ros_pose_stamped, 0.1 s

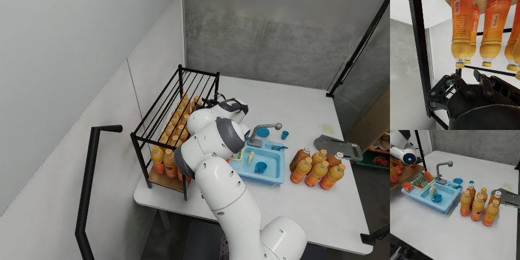R 774 271 318, 67 74 -7, -74 67 -1, 52. Camera -149 173 1152, 65 9 -76, 13 -99 0
pose: {position: {x: 0.7742, y: 0.2706, z: 0.3184}, orientation: {x: -0.299, y: 0.667, z: 0.271, w: 0.626}}
gripper: {position: 0.0517}

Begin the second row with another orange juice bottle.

pose: {position: {x: 0.8049, y: 0.2851, z: 0.3060}, orientation: {x: -0.306, y: 0.678, z: 0.275, w: 0.609}}
gripper: {position: 0.0523}
